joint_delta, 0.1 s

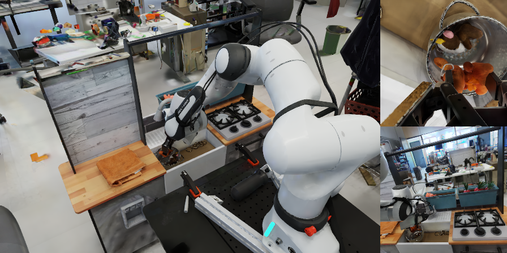R joints -17 72 18 -91 -22 169 -29, 660 65 108, 17 21 -96, -63 78 6, 46. Camera -240 464 1072, 66 -39 -64, -51 -86 0

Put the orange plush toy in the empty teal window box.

R495322455325513557584460
